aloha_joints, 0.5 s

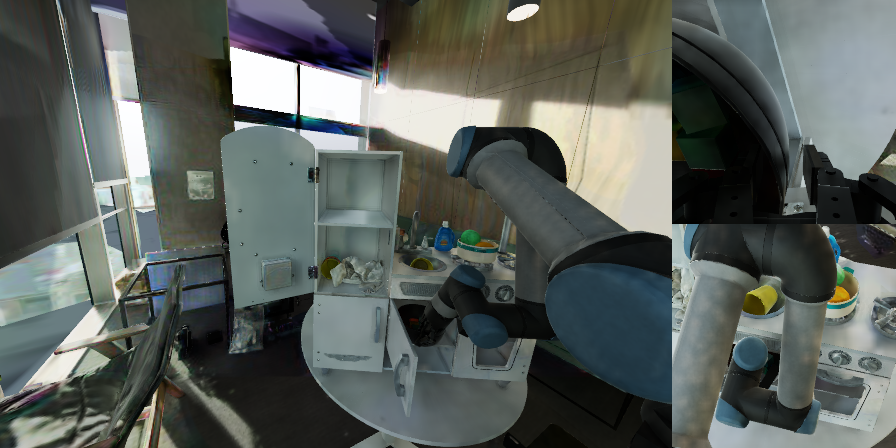R joints -210 -27 131 -212 -75 106, 489 -55 243, 38 7 -92, -67 70 -22, 27. Camera 47 489 765, 87 -44 -22, -45 -89 3
[-3.667, -0.469, 2.288, -3.704, -1.310, 1.856, 0.32]

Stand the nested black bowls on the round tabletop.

[-3.619, -0.482, 2.274, -3.674, -1.400, 1.885, 0.00]
